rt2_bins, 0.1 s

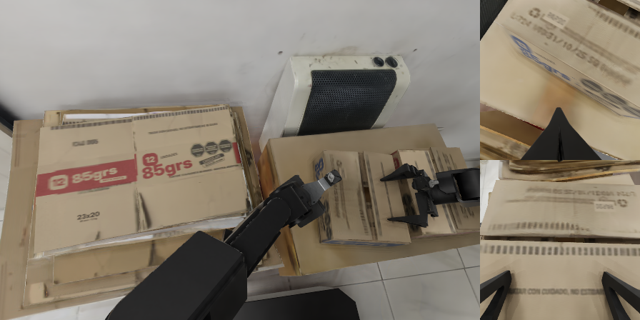R 438 -147 110, 10 66 -74, 99 -14 1, 99. L 466 60 97, 28 -59 -76, -91 -42 0, 0. Camera 315 322 733, 38 -15 -92, -12 -99 11

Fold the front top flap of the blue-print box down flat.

0 128 128 127 128 128 128 1 128 128 128 128 128 128 255
